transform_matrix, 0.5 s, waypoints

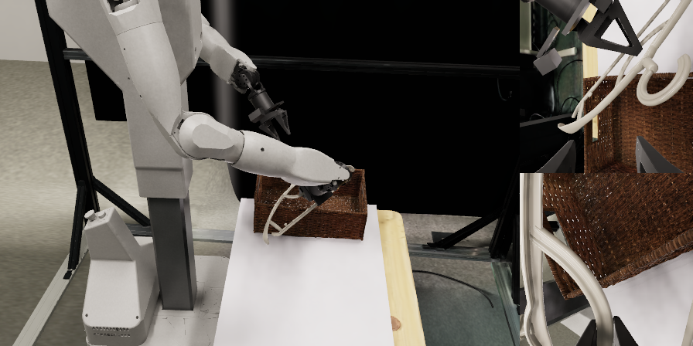R 459 -103 215, -40 58 -71, 60 -43 -68, 10. L 387 -1 368, 56 -45 -70, -76 6 -65, 38. Base. Camera 392 -1547 1277, -4 82 -56, 100 5 0
right matrix: 0.697 0.598 -0.396 0.459 0.696 -0.428 0.577 -0.103 0.175 -0.677 -0.714 0.215; gripper: 0.010
left matrix: -0.330 -0.762 0.557 0.387 -0.891 0.057 -0.450 -0.001 0.311 -0.645 -0.698 0.368; gripper: 0.038
base: 0.000 0.000 0.000

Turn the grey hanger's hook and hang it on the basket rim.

right matrix: 0.747 0.540 -0.388 0.464 0.645 -0.445 0.621 -0.087 0.163 -0.714 -0.681 0.210; gripper: 0.000
left matrix: -0.383 -0.753 0.534 0.377 -0.881 0.125 -0.456 -0.013 0.277 -0.646 -0.712 0.367
